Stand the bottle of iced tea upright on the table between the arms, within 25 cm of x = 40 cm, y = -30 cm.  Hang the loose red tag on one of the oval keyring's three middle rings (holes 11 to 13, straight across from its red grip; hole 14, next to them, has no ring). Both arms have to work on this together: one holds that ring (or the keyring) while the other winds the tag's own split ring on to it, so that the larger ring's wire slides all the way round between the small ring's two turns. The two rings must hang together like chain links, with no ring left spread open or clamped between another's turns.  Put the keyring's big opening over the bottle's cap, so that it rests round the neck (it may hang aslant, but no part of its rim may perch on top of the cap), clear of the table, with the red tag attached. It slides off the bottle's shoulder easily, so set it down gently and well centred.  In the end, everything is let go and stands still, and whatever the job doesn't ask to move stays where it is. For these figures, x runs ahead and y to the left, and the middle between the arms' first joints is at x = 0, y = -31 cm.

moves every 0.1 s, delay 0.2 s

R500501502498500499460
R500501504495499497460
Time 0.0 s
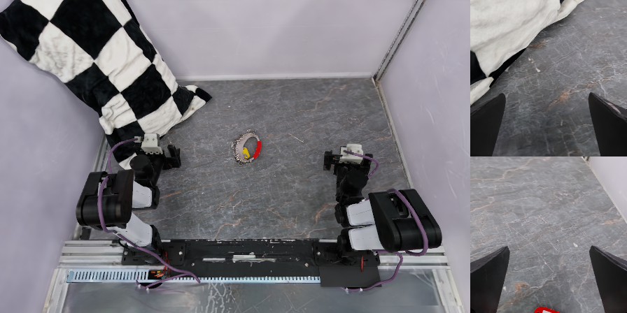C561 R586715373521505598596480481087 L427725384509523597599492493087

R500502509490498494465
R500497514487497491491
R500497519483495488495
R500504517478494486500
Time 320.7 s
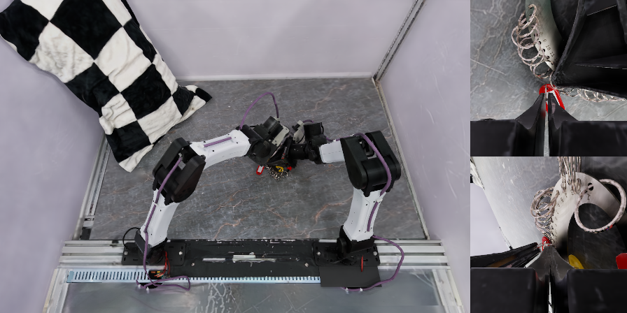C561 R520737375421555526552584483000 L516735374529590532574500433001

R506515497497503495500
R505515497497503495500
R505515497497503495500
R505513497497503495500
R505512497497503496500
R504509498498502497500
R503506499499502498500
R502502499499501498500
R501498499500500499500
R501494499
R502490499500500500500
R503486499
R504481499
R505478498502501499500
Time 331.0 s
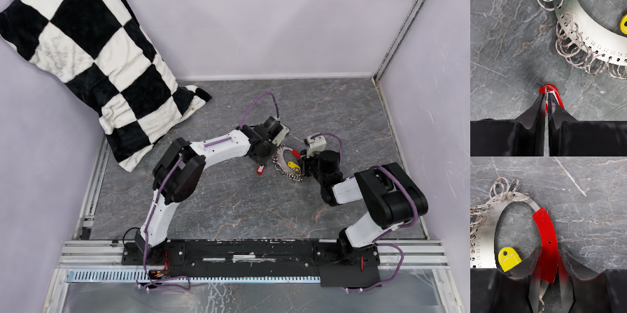C561 R551736378470543585594500533018 L516735374530590533574500433001

hold
hold
hold
hold
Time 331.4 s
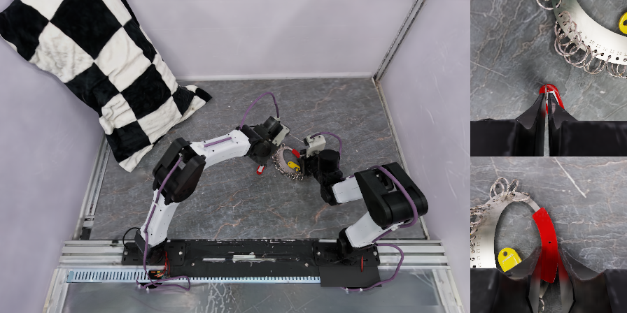C561 R551736379470543585594500533018 L516735374530590533574500433001

R500501499
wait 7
R501501497500503500490
R502501494500506500490
R505500490500512501490
R507500486500516500490
R509501482500520501490
R511501481500522501490
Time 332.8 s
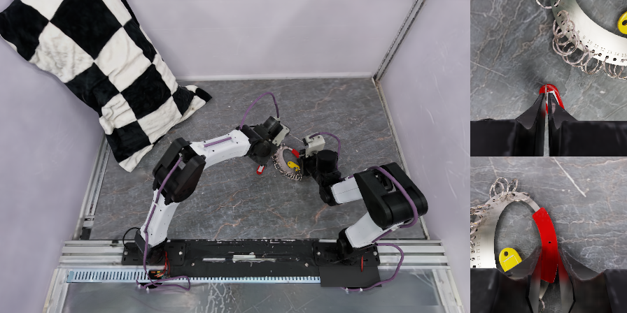C561 R551736378474544586596499529018 L516735374530590533574500433001

R513501481500524501490 L501499499
R514501481500526501490 L503499498
R515501481500526501490 L506499497501501500499
R515501481501526501490 L508499495502502499499
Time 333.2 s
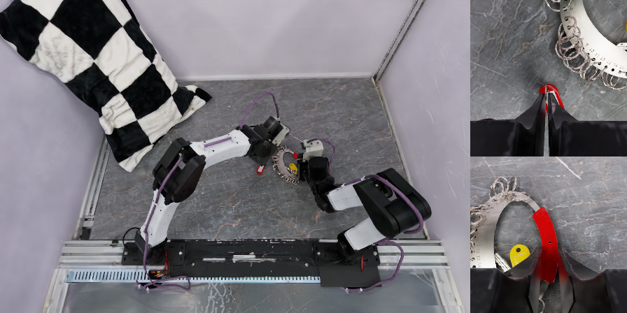C561 R551736374488544589599499515018 L516735374530590533574500433001

R516502485501521501490 L510499493502502499499
R516503488502517500490 L512499493502503499499
R515504491501512500490 L515499491502503498499
R513505492501508499490 L516499492503503498499
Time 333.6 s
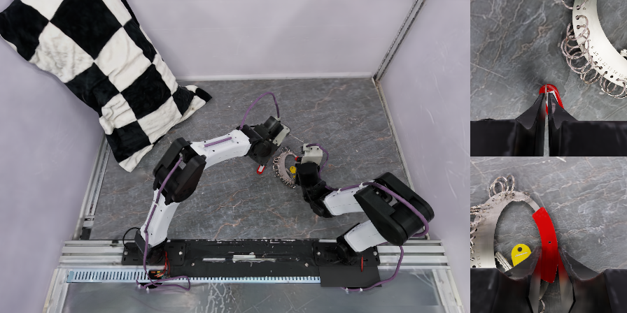C561 R551736369503545589600499497018 L517735374530590533574500433001

R512507492501506499490 L516499493503503497499
R511508491501505499490 L516499494503503497499
R510509491501504499490 L515499494503503497499
R510510491500503498490 L515499494503503497499
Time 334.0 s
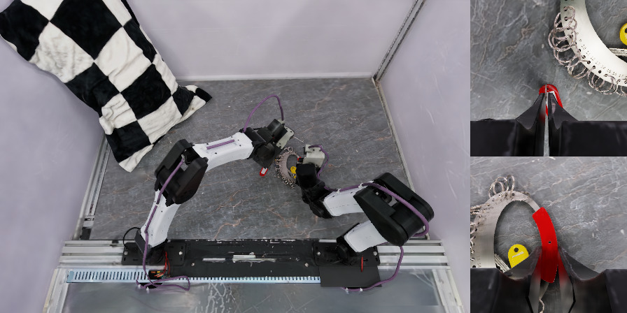C561 R553736369508544590600500491018 L520735371532589533572500430001

R509510491499503498490 L513499495503502498499
R509510491499503497490 L513499495503502498499
R509510491498502497490 L513499495503502498499
R509510491498502497490 L512499496503502498499
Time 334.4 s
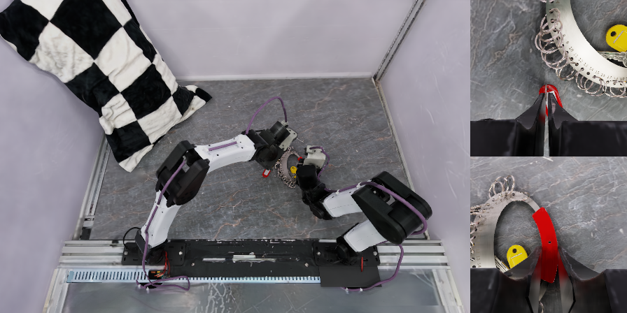C561 R553736369508542590599502490018 L523735370534588533570500429001

R509510490498502497490 L511499496502502498499
R508510491498502497490 L511499496502502498499
R508509492497501497490 L509499497502501498499
R507509493496501497490 L509499497502501498499
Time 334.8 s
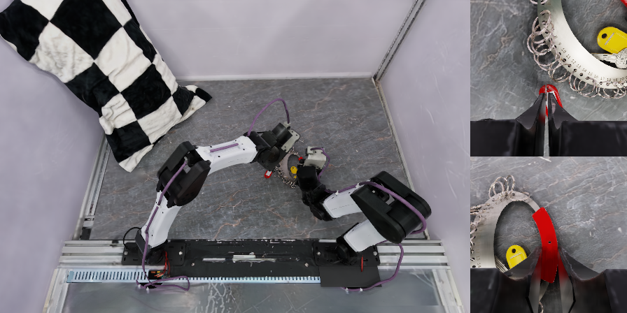C561 R553736368509541591599502489018 L524735369535588533569500428001

R506509493496500497490 L508499497
R506509493496500497490 L507499498
R505508494496500497490 L506499498
R504508495496500497490 L506499498
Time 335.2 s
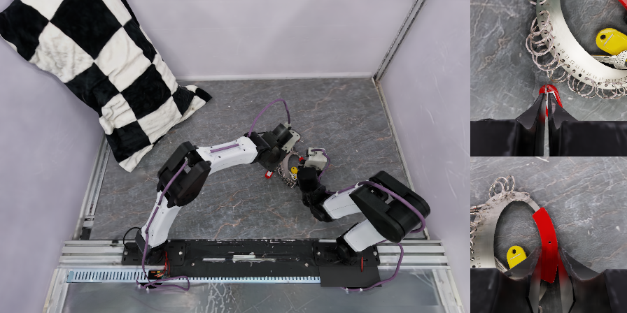C561 R554736368510540591599503488018 L525735369535587533569500428001

R504508495496500497490 L505499498
R504508495496500497490 L504500499
R504508495496500497490
R504508495496500497490
